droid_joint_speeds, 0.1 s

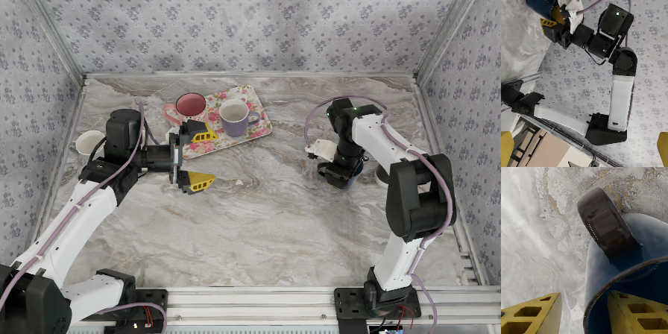R joints 12 103 76 -65 1 -46, 311 -241 76, -4 -3 -100, 85 -53 -1, 31. L joints -17 67 51 -13 63 -92, 248 81 281, 15 -96 -22, 50 -12 86, 93. Camera -162 -1 958, 50 0 -87, 0 -100 0

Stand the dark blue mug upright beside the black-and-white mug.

[0.00, -0.24, 0.44, -0.28, 0.00, -0.02, 0.66, 0.00, 0.00, 0.00, 0.00, 0.00, 0.00, 0.00]
